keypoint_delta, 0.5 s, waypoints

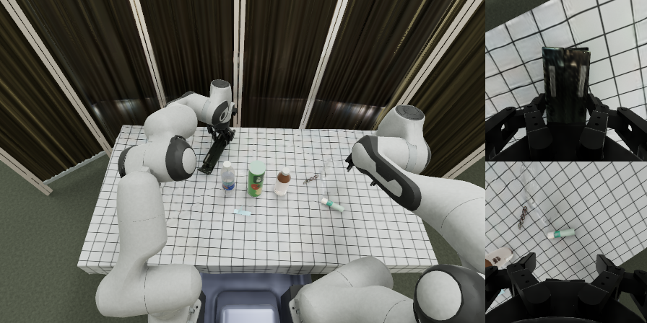R 436 838 490, 0 100 0, 77 0 -64, 81. L -84 1052 808, -4 100 -7, 93 1 -38, 55. Camera 1114, 2 84 55, 100 -2 0

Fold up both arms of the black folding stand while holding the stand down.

R500500500496500503503500497 L498499495464499513538500483
